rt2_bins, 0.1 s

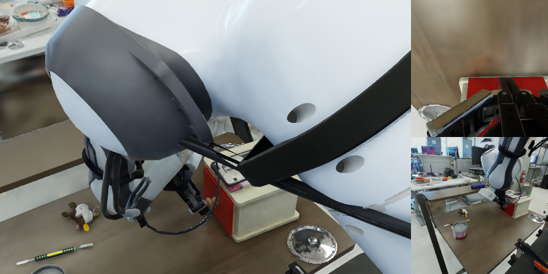R 586 -69 59, -8 -43 -90, 99 -11 -3, 6. Camera 23 259 732, 68 -41 -60, -51 -86 0

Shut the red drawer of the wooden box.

0 128 126 128 128 128 128 249
